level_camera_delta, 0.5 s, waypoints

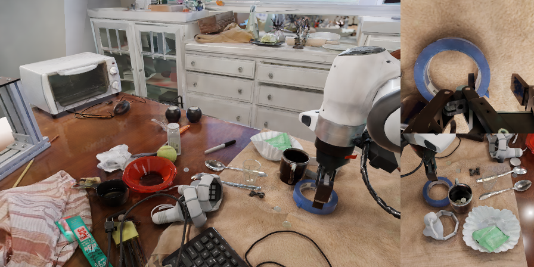R 281 447 461, 0 100 0, -44 0 -90, 50. Camera 511, -1 50 87, 100 1 0

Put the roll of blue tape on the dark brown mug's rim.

R500533508500499500499
